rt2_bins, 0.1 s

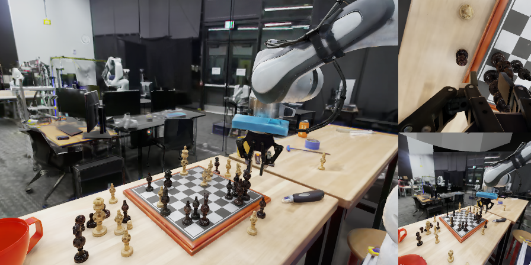R 365 -66 155, 1 2 -100, 94 35 1, 28. Camera 38 477 419, 71 -66 -25, -67 -74 4

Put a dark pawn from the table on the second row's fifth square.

0 126 127 123 128 129 130 153
